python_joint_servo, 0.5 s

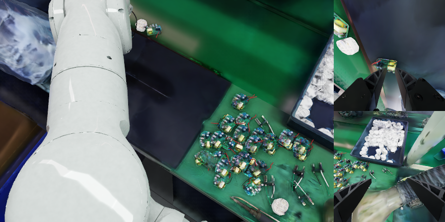R joints -21 12 0 -131 96 37 -20, 357 -316 229, 53 14 -83, 25 -97 -1, 89. L joints 11 -49 82 -36 -47 -10 -22, 437 643 30, 19 35 -92, -98 3 -20, 30. Camera 39 141 805, 31 20 -93, 55 -83 0
right.servo_j([-0.370, 0.208, -0.003, -2.280, 1.674, 0.638, -0.342])
right.gripper.move(0.089)
left.servo_j([0.188, -0.856, 1.433, -0.621, -0.827, -0.178, -0.391])
left.gripper.move(0.030)

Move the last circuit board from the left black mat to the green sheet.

left.servo_j([0.241, -0.869, 1.417, -0.571, -0.840, -0.192, -0.400])
